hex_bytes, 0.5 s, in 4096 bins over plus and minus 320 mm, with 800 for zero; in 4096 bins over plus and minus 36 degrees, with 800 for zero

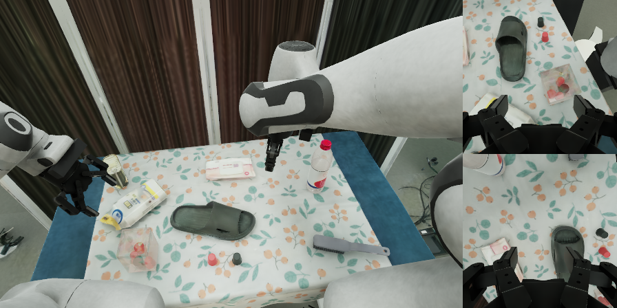R 94 579 537, -7 100 2, -27 0 -96, 60. L -343 582 415, 52 85 -7, -22 6 -97, 85. Camera 821, -2 72 69, 100 3 0

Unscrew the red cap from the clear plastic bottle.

A895D574B8228979644B4A55716A578F3CA267D00E
